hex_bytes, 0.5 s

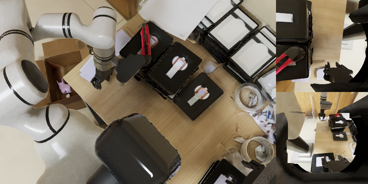R 262 808 36, -33 88 32, 70 0 72, 61. L -116 935 337, -12 99 -7, -63 -13 -77, 33. Camera 1011, 0 95 31, 100 0 0

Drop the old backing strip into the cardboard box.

80080080080080080000BAE77AA7CD7988AA853793
